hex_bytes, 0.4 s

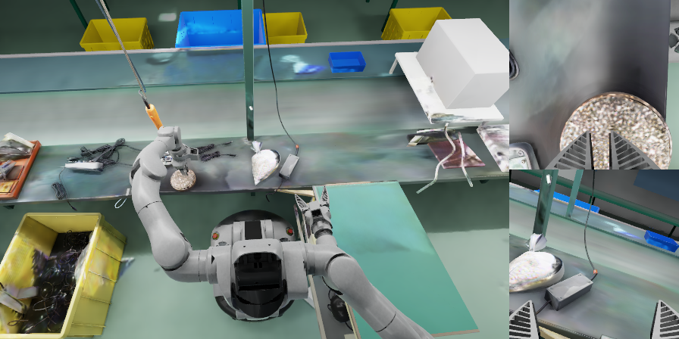R 246 1086 554, -4 36 93, 94 -31 16, 119. L -376 1264 767, -2 100 2, 3 2 -100, 18. Camera 1275, 0 85 53, 100 0 0

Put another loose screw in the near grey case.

80080080080080080001C78486F8017F08053F2D77
